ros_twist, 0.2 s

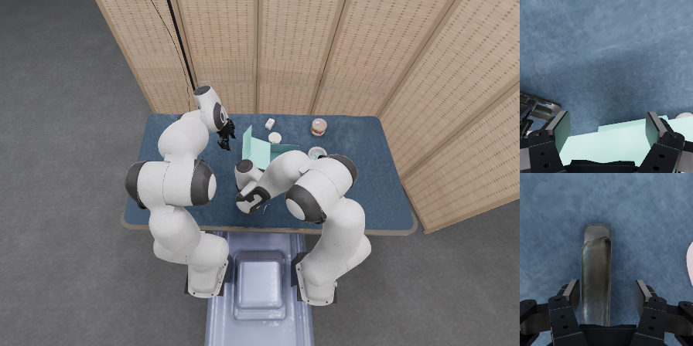R 320 87 44, -1 -2 -100, -55 -84 3, 50. L 527 184 230, -5 -25 -97, 98 -20 0, 65. Camera -144 12 1230, 46 2 -89, 6 -100 1

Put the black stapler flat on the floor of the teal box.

right_twist: {linear: {x: -0.001, y: 0.001, z: 0.002}, angular: {x: -0.01, y: 0.00, z: 0.01}}
right_gripper: {position: 0.010}
left_twist: {linear: {x: 0.000, y: 0.000, z: 0.000}, angular: {x: 0.00, y: 0.00, z: 0.00}}
left_gripper: {position: 0.065}
